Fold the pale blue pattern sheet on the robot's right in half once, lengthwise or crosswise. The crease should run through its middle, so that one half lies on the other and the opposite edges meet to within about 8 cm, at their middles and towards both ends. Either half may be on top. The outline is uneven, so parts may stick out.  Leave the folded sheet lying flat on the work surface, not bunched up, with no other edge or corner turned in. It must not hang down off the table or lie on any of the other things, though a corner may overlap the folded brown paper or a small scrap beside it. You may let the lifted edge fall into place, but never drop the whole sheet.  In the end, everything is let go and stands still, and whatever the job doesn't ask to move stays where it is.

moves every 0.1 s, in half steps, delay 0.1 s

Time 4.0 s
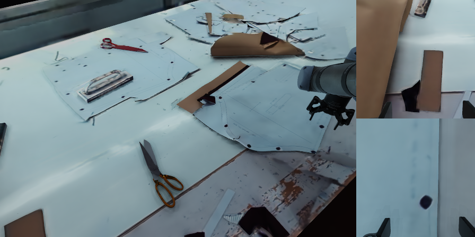C545 R644686422500600500580500440088 L407588267470588538581503558088

R512512497
R506506499
R503504500
hold
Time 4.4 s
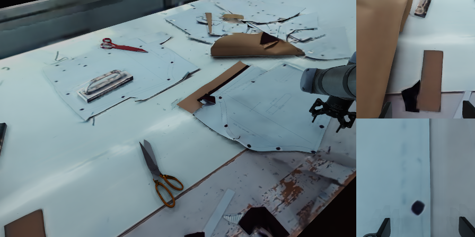C545 R645687422500600500579500439088 L407588267470588538581503558088

hold
hold
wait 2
R500500500500500500460
R501502498500500500460
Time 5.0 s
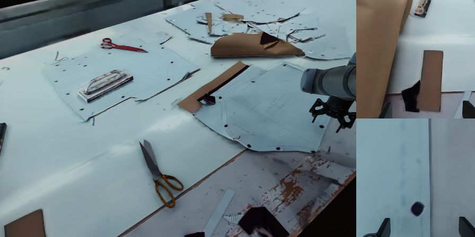C545 R645687422500600500579500439088 L407588267470588538581503558088

R501504498500498500460
R502506497
R505506496500498500464
R505506496500498500479
